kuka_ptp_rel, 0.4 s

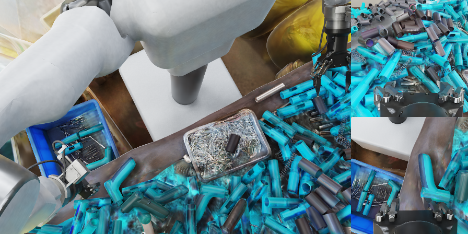R joints -104 -58 -11 117 22 23 5, 196 -437 88, -5 14 -99, 95 30 0, 47. L joints 119 -72 -69 -136 -27 29 31, 298 315 154, 79 -25 -56, -28 -96 3, 88. Camera 274 -195 973, -15 7 -99, 45 89 0

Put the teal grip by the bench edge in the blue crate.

R: PTP_REL {A1 -0.40, A2 -1.86, A3 7.40, A4 -1.06, A5 2.99, A6 -1.52, A7 -5.31}
R: GRIP(49.3)
